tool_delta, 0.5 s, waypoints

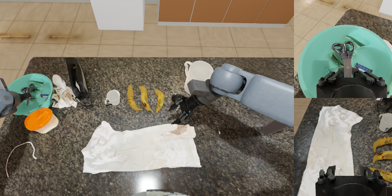R 107 706 297, -50 86 -8, -15 1 99, 60. L -629 798 452, -25 81 53, 89 -1 45, 20. Camera 889, 0 87 49, 100 0 0

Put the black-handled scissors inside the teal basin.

R500500500500500500501 L491499512500499500480
